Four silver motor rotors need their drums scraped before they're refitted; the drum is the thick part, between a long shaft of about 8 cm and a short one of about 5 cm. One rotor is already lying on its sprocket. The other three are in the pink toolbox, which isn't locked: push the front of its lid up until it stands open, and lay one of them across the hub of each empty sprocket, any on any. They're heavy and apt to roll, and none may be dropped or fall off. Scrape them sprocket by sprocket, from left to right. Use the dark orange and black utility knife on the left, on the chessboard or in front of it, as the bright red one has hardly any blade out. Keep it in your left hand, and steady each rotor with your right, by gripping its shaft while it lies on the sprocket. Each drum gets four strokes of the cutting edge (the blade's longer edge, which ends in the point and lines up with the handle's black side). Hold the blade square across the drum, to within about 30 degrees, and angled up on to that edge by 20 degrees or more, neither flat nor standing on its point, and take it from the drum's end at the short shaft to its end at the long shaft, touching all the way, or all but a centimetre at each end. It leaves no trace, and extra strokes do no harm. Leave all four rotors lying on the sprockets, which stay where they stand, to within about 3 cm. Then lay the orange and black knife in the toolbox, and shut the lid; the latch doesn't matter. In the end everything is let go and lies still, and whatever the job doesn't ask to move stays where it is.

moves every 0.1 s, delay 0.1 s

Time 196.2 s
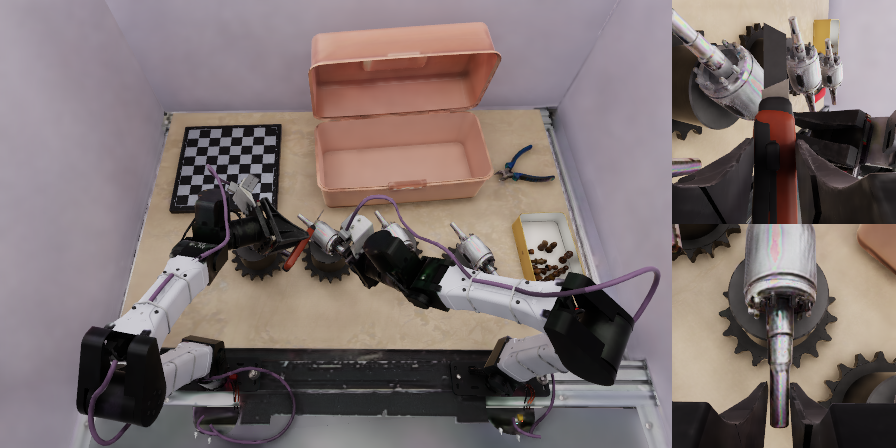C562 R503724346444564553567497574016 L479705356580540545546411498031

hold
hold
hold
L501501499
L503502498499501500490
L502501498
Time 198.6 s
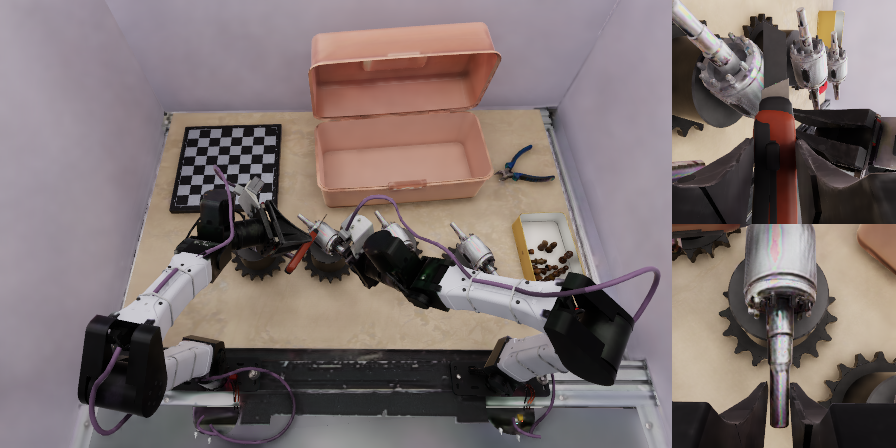C562 R503724346444564553567497574016 L481708354581542540546411500031

L521504479498510501490
L521503478498510501490
L520503477498510501490
L520503477498510501490
L512498484500506500490
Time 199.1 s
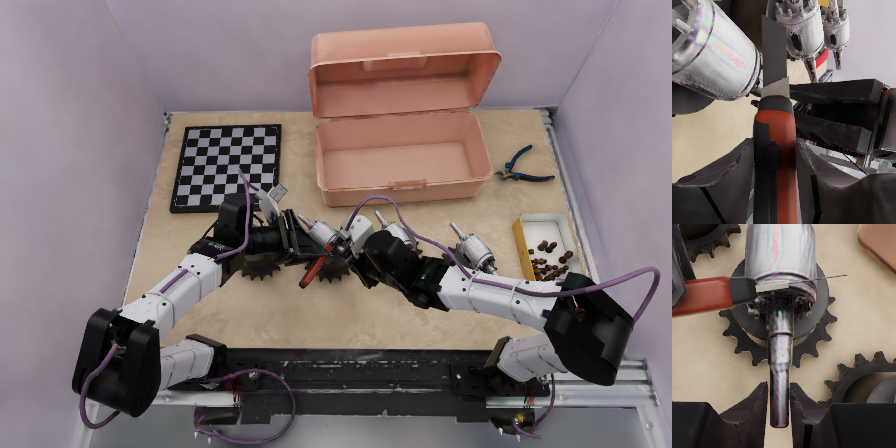C562 R503724346444564553567497574016 L490709346586542528545411494031

L505493491502503500490
L494482498506497499490
L487473500509494498490
L484473512508495504490
L482480524503496511490
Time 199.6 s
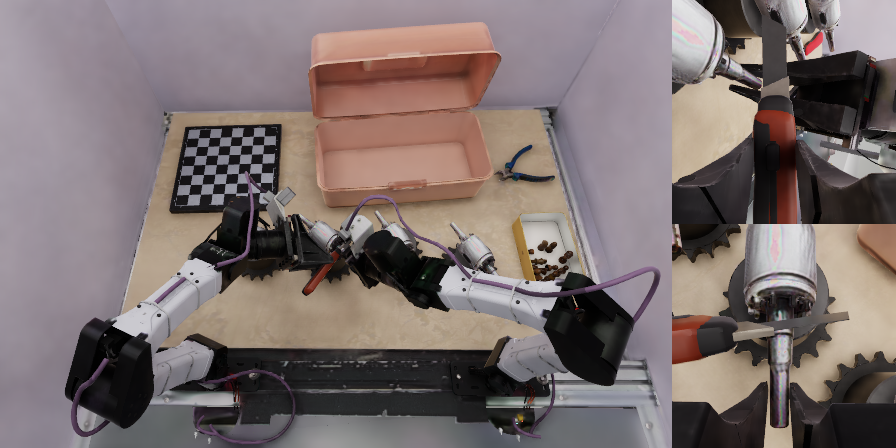C562 R503724346444564553567497574016 L491704341588539525543411487031

L477495534498497514490
L471504536497497513490
L467515524495497508490
L471515515495498503490
L482510506496500499490
